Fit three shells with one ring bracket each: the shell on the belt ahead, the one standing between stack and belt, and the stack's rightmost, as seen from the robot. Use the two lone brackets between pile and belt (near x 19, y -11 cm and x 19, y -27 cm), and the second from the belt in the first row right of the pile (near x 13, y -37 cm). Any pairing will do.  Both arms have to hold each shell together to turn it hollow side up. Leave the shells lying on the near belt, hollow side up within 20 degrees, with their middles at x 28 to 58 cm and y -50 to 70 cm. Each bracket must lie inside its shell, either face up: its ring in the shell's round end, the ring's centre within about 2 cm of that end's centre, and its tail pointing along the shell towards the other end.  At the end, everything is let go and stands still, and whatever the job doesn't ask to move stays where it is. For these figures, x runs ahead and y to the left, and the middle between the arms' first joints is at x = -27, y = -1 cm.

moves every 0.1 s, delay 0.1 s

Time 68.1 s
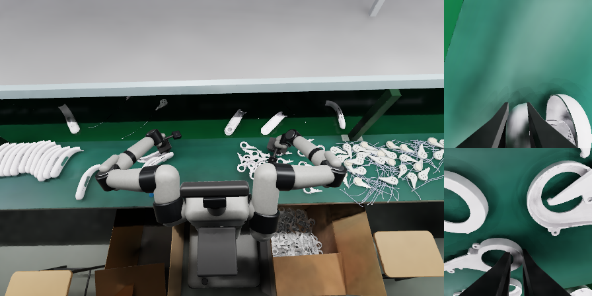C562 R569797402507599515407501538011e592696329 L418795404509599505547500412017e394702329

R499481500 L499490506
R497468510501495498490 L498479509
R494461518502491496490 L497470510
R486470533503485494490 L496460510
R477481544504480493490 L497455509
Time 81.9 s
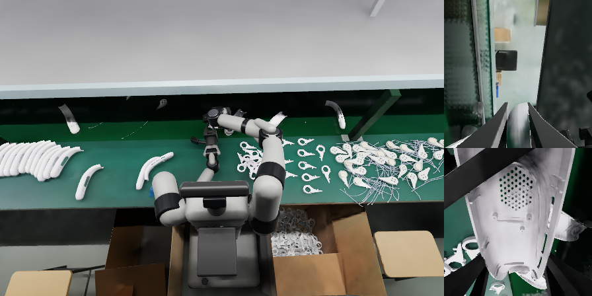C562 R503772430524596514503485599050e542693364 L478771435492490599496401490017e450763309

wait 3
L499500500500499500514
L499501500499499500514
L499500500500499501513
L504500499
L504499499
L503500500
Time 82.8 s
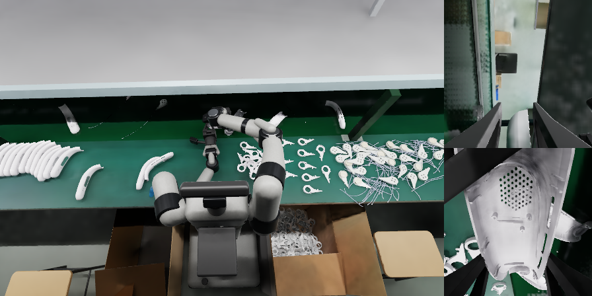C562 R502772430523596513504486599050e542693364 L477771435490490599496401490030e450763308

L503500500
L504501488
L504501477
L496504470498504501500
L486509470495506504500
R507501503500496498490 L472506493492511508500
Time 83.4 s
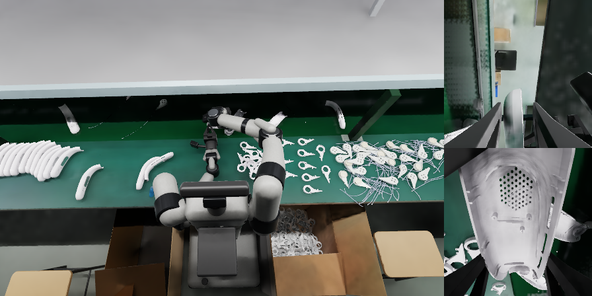C562 R502772430523596513504485599050e542693363 L477771426494492599497400491030e443763305

R513501505500493496490 L462505517490515509500
R527502511500488493490 L452496531491515511500
R537502515499484490490 L456490532493516511500
R544502517499481489490 L457489526496514511500
R547502517499481488490 L452487523499510511500
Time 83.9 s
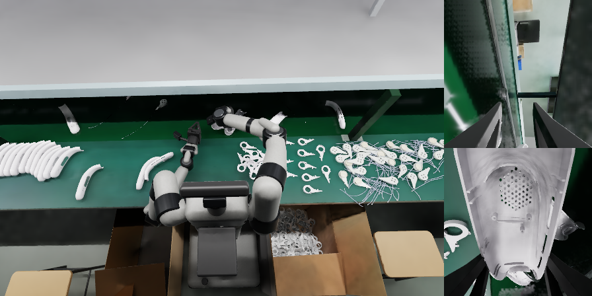C562 R512773435529594519477488597050e546691362 L457771437520507598512401505030e424757306

R547504518500481488490 L475484500508498505500
R546505519500480488490 L498482480516488499500
R545508518499480489490 L521489465518486494500
R545509518499481489490e514505495 L522494466516485493500
R543518517500484490490e509513498 L514492476513487494500
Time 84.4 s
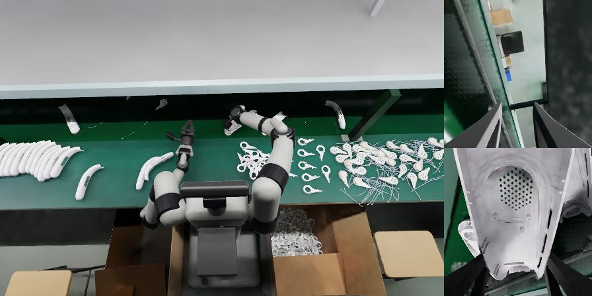C562 R533776445538587531442496582050e552690360 L454765429503486599516402486030e424758302

R539530515499486492490 L512491483509491495500
R525535508498493495490 L503494493505495498500
R509533504 L500496498
R493524504 L500498500
R493518503
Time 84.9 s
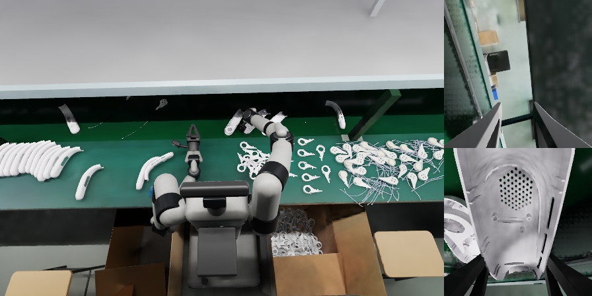C562 R545789450541584534434502575050e552697361 L457763425495478598513403479030e432762297

R499509502
R501503501
hold
Re504502499
Re504502499
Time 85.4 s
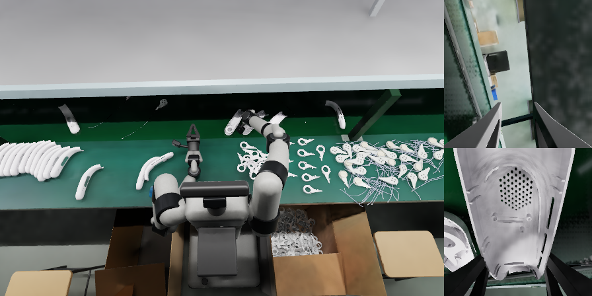C562 R544791451541584535434501575050e550700361 L457762425495478597513403479030e432762297

R500501498
R504502497
R503501498
R502501499
R500500500500499500514
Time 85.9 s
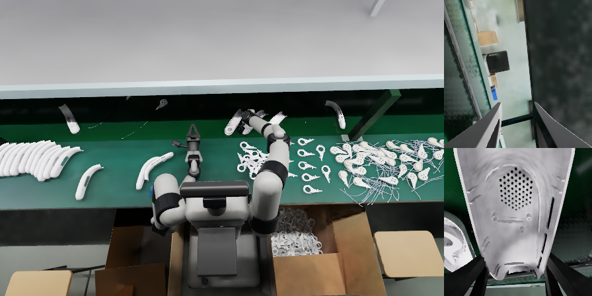C562 R545792450541585535434501575050e550700361 L457762425495478597513403479030e432762297

R499500500500499500513
R500499501501500500513
hold
hold
hold
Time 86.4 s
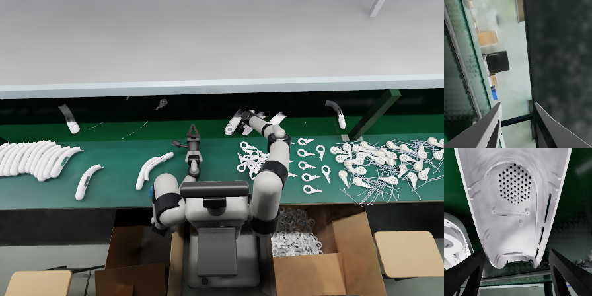C562 R544792450540585535433501574062e552699360 L457762425495478597513403479030e432762297

hold
R495491496
R491481493
R483473480497496502500
R480467473496493504500
R482476464492489506500
R485486460490486507500
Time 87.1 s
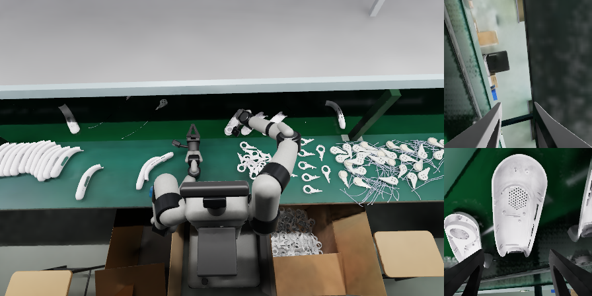C562 R533781439531589534425501566062e560691357 L457762425495478597513403479030e432762297

R486496456489484507500e528486483
R483499456489483508500e525492483
R481503458489483509500
R482506459489483509500
R487512471491488507500
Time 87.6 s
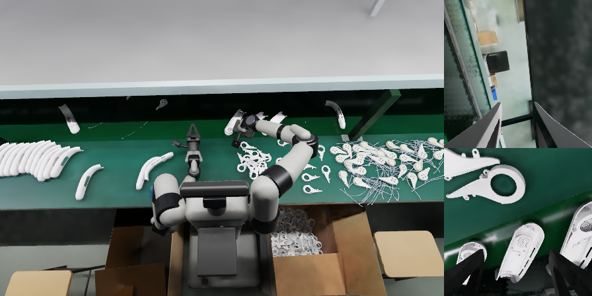C562 R525781418511597522408501540062e570686351 L457762425495478597513403479030e432762297

R492519480494492504500
R496518493497497502500
R497517498e500515502
R496510500e501511501
R497504499
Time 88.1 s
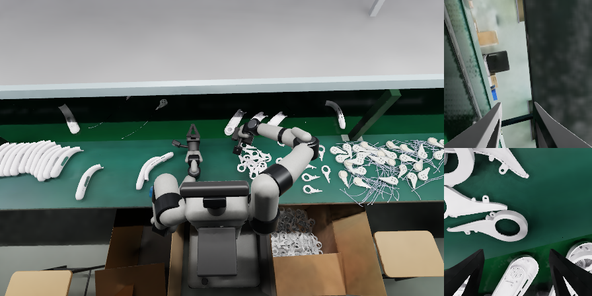C562 R523789413505598517406499534062e571688350 L457762425495478597513403479030e432762297

hold
hold
hold
R499501500500499500462
R498503499499499500462
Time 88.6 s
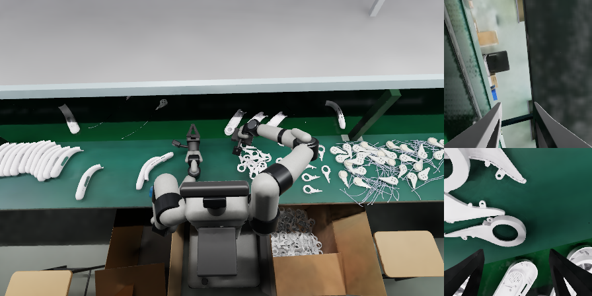C562 R523789413506598517406500534050e571690350 L457762425495478597513403479030e432762297

R496504498499499500475
R495505499499499500500
R496509499
R498514500499499500500
R498513500
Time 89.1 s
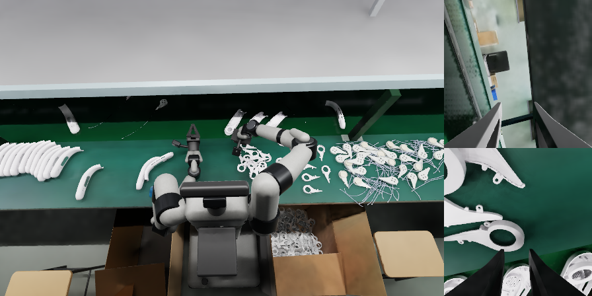C562 R523792413507599516405501532023e570691351 L457762425495478597513403479030e432762297

R497511501
R495508502
R496508502
R496504502
R496501502
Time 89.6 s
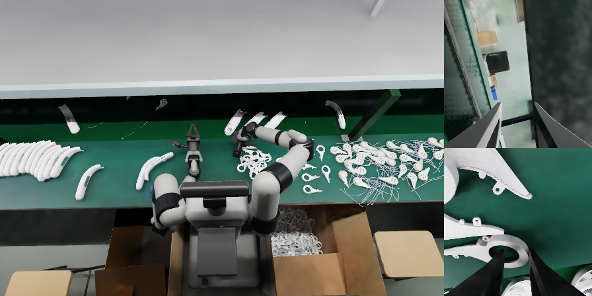C562 R523797412507599515405502532023e569694352 L457762425495478597513403479030e432762297

R496499502
R496499502
R496499502
R497500501
hold
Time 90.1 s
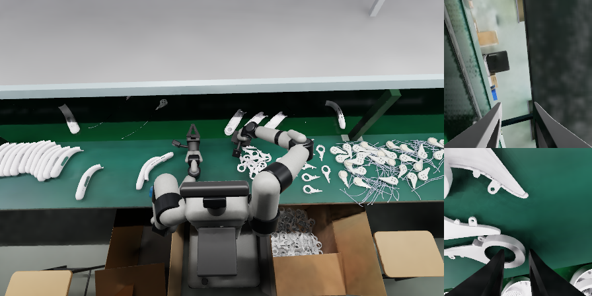C562 R522797413506599516405501532023e569695352 L457762425495478597513403479030e432762297

hold
hold
hold
R500500500500500500476
R500500500500500500476
R500500500500500500489
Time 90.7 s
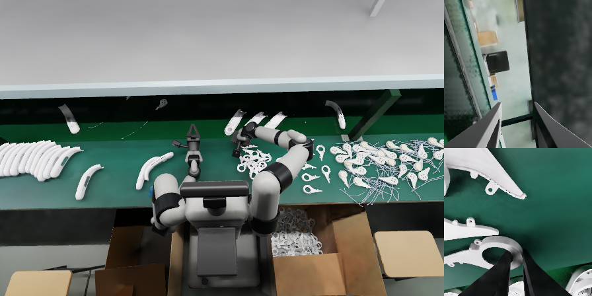C562 R522797413506599516405500532011e569694352 L457762425495478597513403479030e432762297

R500500500500500500490
R500500500500500500490
R500500500500500500490
R500491500
R500482500
R500469505500495499490
R504460511501490496490
R505468522503482494490
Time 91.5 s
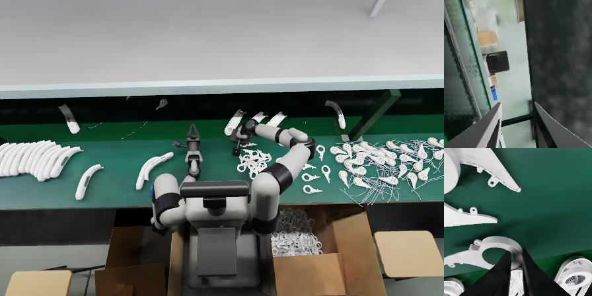C562 R521788414505599516403501524011e568691353 L457762425495478597513403479030e432762297

R504480528504476492490e488499509
R502493530504473491490e483509513
R497500525502472492490
R496505524501473493490
R497505526502473493490
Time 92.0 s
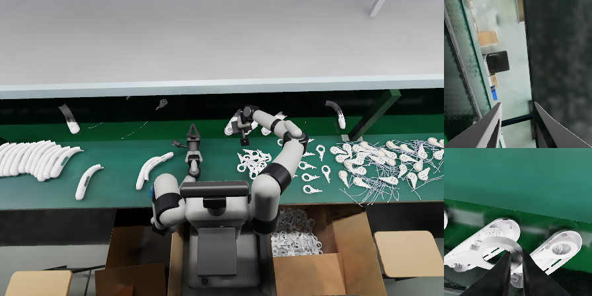C562 R523783428510596526404516478010e561691357 L457762425495478597513403479030e432762297

R497510521502480495490
R497516513501486497490
R500518505500493499490e493516503
R502516501e498514501
R501509499
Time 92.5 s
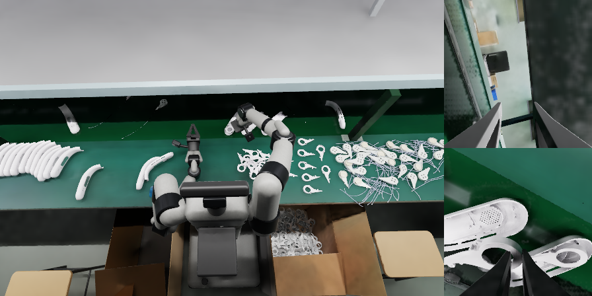C562 R524789435509595530412522458010e553696361 L457762425495478597513403479030e432762297

R500504499
R498499501
R498498502
R499498502
R500499502
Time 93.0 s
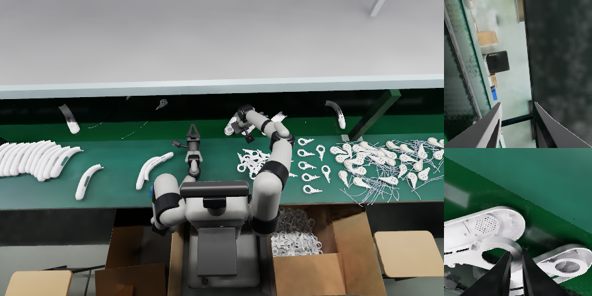C562 R523790435509595529412521458010e553697361 L457762425495478597513403479030e432762297

hold
hold
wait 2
R502503504504506502490
R504507508509511503490
R507512504506509502490
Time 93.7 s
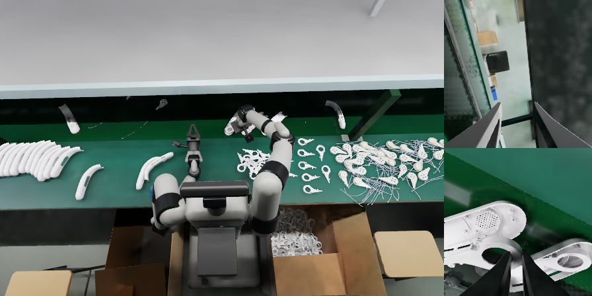C562 R523790438509593536409522465010e554698361 L457762425495478597513403479030e432762297

R510517496500503500490
R508514496
R507510497
R506509495
R507509494
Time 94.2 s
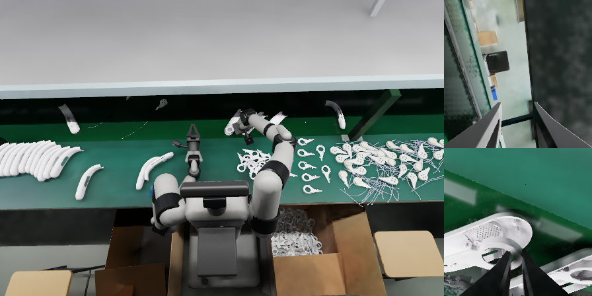C562 R525795437509593536408521468010e556701360 L457762425495478597513403479030e432762297

R508508495
R505506496
R502503497
R501502498
R502502498
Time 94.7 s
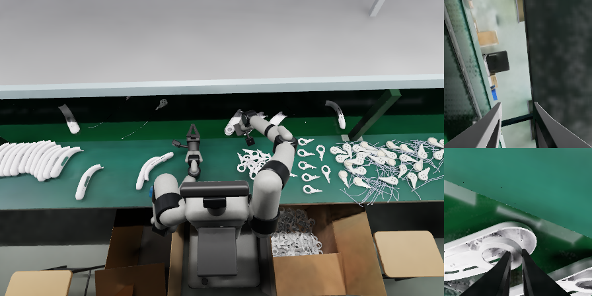C562 R527796436509593536408521468010e557701359 L457762425495478597513403478030e432762297

R502503497
R502502498
R501501499
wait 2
R500501499500500500514
R500501499500500500511
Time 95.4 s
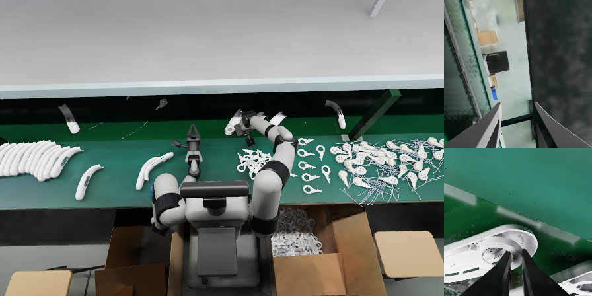C562 R528797436510593536408522468011e557701359 L457762425495478597513403478030e432762297

R500501499500500500510
hold
hold
hold
R499493497
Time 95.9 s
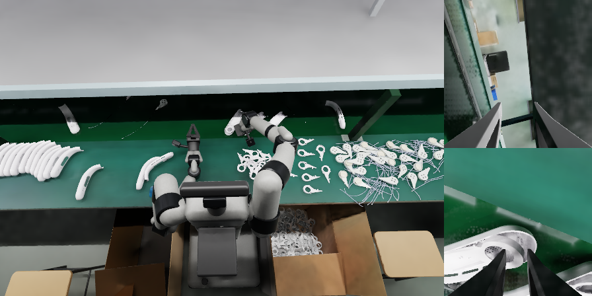C562 R527797436509593536408522468020e558700358 L457762425495478597513403478030e432762297

R498486495
R501471489
R503456487
R517454474
R531458463e545467467
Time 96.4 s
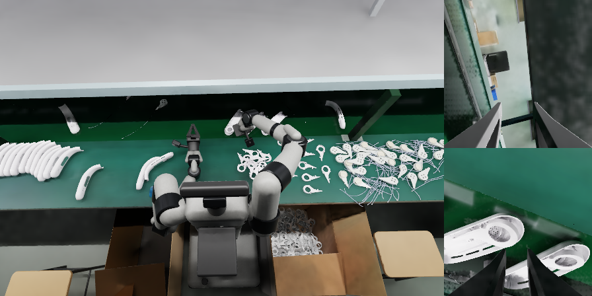C562 R525783427507593535408520466020e567692353 L457762425495478597513403478030e432762297

R542469458e546471460
R544475459500503498500
R534481469
R524484480
R511490493
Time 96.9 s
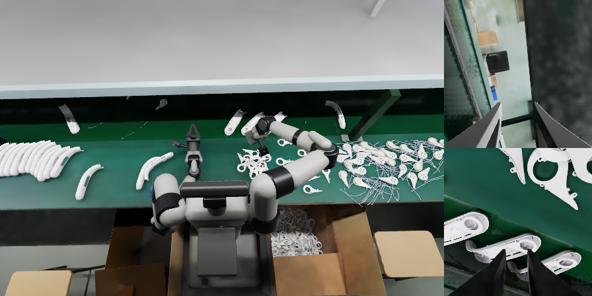C562 R542773409510593535408522468020e582680339 L457762425495478597513403478030e432762297

R503495498
R500498502
R498498502
R498498501
R499498501
R499499501
hold
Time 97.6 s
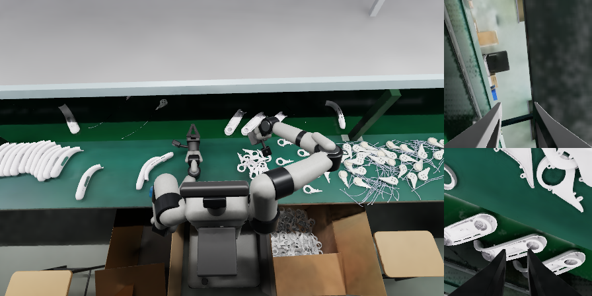C562 R543772408510593535408522469020e584678337 L457762425495478597513403478030e432762297

hold
hold
hold
hold
hold
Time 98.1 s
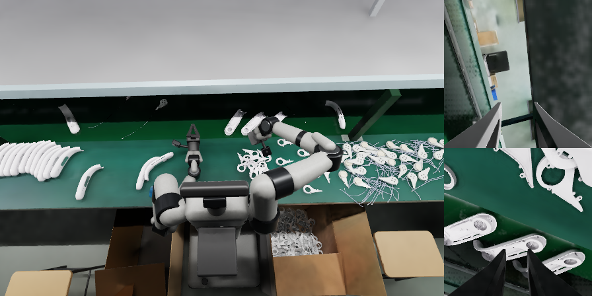C562 R543772408510593535408522469020e584678337 L457762425495478597513403478030e432762297

hold
hold
hold
hold
hold
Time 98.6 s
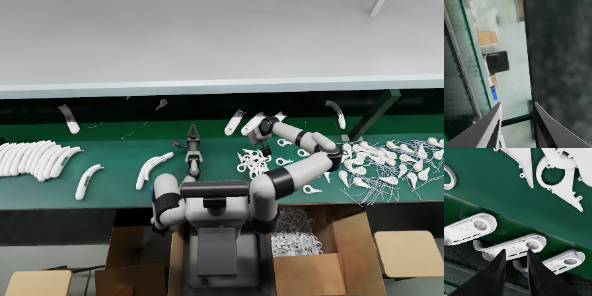C562 R543772408510593535408522469020e584678337 L457762425495478597513403478030e432762297

done
